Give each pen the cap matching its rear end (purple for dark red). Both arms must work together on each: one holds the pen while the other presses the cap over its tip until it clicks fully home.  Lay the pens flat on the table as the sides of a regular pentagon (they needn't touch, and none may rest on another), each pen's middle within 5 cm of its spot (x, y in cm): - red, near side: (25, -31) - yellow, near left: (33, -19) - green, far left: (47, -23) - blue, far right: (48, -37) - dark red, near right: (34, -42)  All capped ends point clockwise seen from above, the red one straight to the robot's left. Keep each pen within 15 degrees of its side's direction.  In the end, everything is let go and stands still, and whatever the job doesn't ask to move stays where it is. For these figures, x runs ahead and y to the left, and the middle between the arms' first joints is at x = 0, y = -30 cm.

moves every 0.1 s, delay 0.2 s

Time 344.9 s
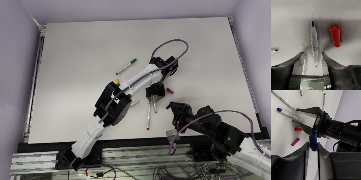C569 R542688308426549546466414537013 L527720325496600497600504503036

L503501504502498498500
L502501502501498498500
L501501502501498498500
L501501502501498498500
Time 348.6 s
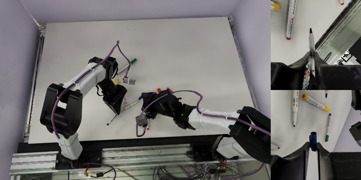C569 R511704323425556536458418539013 L485703303545579458563439451009

R486482504505499505490 L517487500495501490492
R488483505504499505490 L515486497494500491492
R488483505504499505490 L514486497495500491492
R488483505504499505490 L514486497495500491492
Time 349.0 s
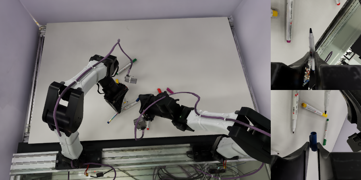C569 R509703321424555535457417537013 L487703305546578457559437449009

R488483505504499505490 L515487497495500491492
R488483505504499505490 L514487497495500491492
R489485504504499505490 L514488497495500492492
R492490503503500503490 L511491497495499493492
R497496501 L507494497496499495492
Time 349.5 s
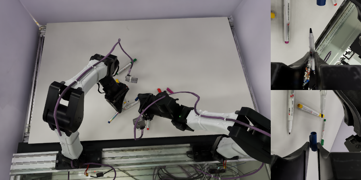C569 R507701322423552536459416535013 L488701305548576456556435449009

L504496498498499497492
L502498499
hold
hold
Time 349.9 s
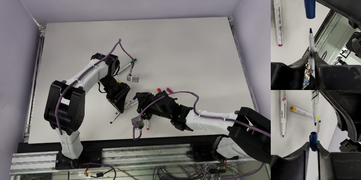C569 R506699322421550536461414534013 L490699304552572454553430452009

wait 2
L500502500
L501504499
R499501498 L501504499
R497501497 L501505499
R496501495 L501505499
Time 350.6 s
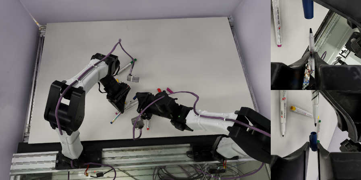C569 R506699322421550536461414534013 L491699304553571454553430452009

R495501495 L500504499
R497501497 L500504499
R498501499 L499504499
L499504499
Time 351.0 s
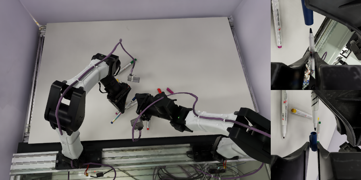C569 R504699321421550536461414533013 L491700304553571454552430451009

L499503499
hold
hold
hold
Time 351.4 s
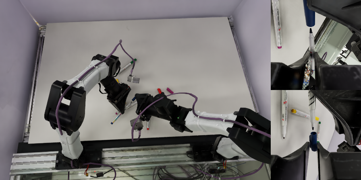C569 R505699321421550536461414533013 L491701304553571454553430452009

hold
hold
hold
R499500499
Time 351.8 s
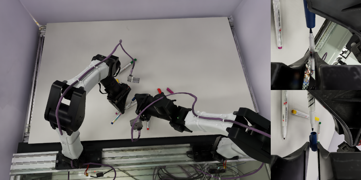C569 R504699321421550536461414534013 L491701304553572454553430452009

R498500497
R495500494
R492500492
R490500489
R487499487
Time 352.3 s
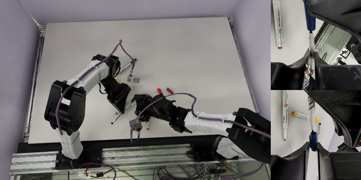C569 R504699320422550536461414534013 L491701304553571454553430452009

R486498485
R486498486
R480495479498494503490 L507500512505499495492
R475492472497488505490 L516500523511498490492
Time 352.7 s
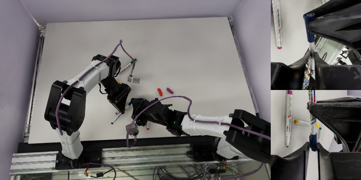C569 R499700315421550535460415534013 L491701304553572454553430452009

R469488461495480508490 L526499535517498484492
R460484447494472511490 L535496547522498478492
R456481438493468512490 L540494554526498475492
R451478429492464514490 L545492562529497471492
R453478431492464514490 L545492561529497472492
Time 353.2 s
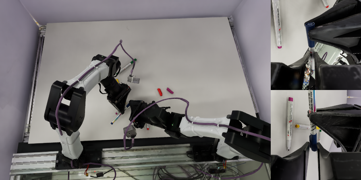C569 R498700313421550536461415534013 L491701304552572454553430452009

R453478431492465514490 L544492561529498472492
R453478431492465514490 L545492560529498472492
R453478432492465514490 L544492561529498472492
R463483449494473511490 L534495547522498479492
R473488467496482507490 L524498533515498485492
R485493483498490504490 L513499519508499492492
R497497498500498501490 L503500505502499498492
R501498502500500500490 L500499501500499499492
R504498506501501500490 L496499496499500500492
R505499506 L495500496
R506498507 L495500495
R505498506 L496499495
R505498506 L496499496
R506498507 L496499497
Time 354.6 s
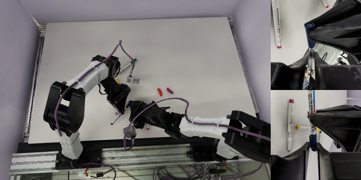C569 R497700312421550534461415534013 L491701303552572455553431452009

R506498507 L497499497
R506498507 L497499497
R506498507 L497499497
R506498507 L497499497
R506498506 L497499497
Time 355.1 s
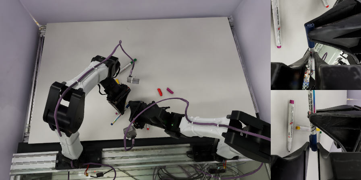C569 R497700312421550534460415534013 L491701303553572455553431452009

R505499506 L497499496
R505499505 L497499496
R505499504 L497499495
R505499504 L497499495
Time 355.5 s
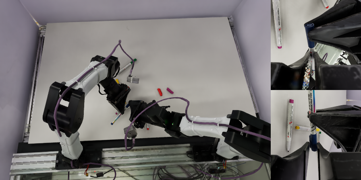C569 R497700313420550533460415533013 L491701303553572455553430451009

R505499504 L497499495
R505500504 L497500495
R505500504 L497500495
R505500504 L497500496498500502492
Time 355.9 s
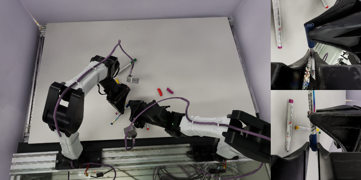C569 R497699313420550533460414533013 L491701303554572456552430451009

R504500504 L497500496498500502492
R504500504 L497500496498500503492
R504501504 L497500496498500503492
R504501504 L497500496498500503492
R504501504 L497501496498500503492
R504501504 L496500496498500503492
R501501501 L499500499498500503540
R498501498 L502500503498500503540
R498501498 L502501503498500502535
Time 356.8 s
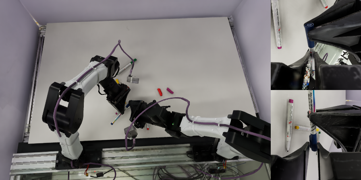C569 R498699313420550533460414533013 L490700303554571455551430450012

R489501484498496501490 L509503511
R484502479497492501490 L511503518504497497500
R483502477497491501490 L510502520505497497500
R483502477497490501490 L505493526505497497500
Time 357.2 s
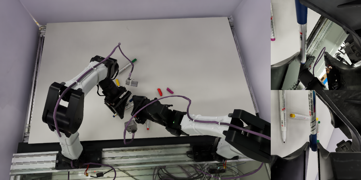C569 R502699319425550544463414534013 L488699299549571450554430453048

R483502477497490501490 L500486531505496497500
R484502479497491501490 L497481535507496497500
R488502485497493501490 L494482534508495497500
R498503499492500500490 L491486528519494500500
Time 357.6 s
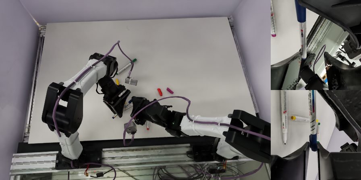C569 R500699317424550542462414534013 L486695301548572450553430452048

R508504512488507500490 L490487523529493502500
R522506532480519498490 L486483522544492504500
R533505549474529498490 L485479527555490504500
R543507560468537497490 L486480535560488505500
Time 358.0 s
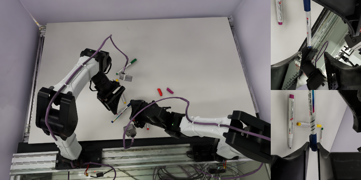C569 R500701316425554538462418542013 L479689301545580461556440443048

R548512560463540496490 L487481541560487505500
R552523555459540494490 L494484545552488503500
R555533550455540492490 L499485547545488501500
R558538545453539491490 L507486548533490498500
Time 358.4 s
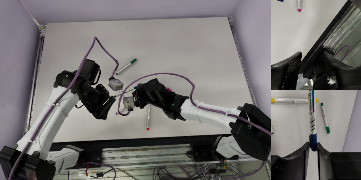C569 R510696339440564548486432572013 L469683297536593506563481425048

R559536541452540492490 L512488546523491496500
R558533538453540493490 L517488543517492493500
R558531535453540493490 L519489539514493492500
R553533524456535494490 L520489536513494491500
